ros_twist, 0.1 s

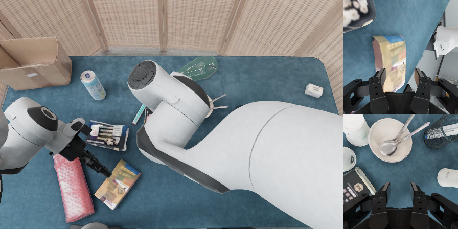R 404 -28 148, 6 -32 -94, -50 -83 25, 35. L 235 230 76, -43 -67 -60, -32 -50 80, 50. Camera 148 10 848, 37 0 -93, 5 -100 1

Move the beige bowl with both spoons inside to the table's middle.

right_twist: {linear: {x: 0.050, y: 0.003, z: -0.026}, angular: {x: 0.03, y: 0.11, z: 0.67}}
right_gripper: {position: 0.035}
left_twist: {linear: {x: -0.003, y: 0.002, z: 0.110}, angular: {x: 0.00, y: 0.00, z: 0.00}}
left_gripper: {position: 0.050}
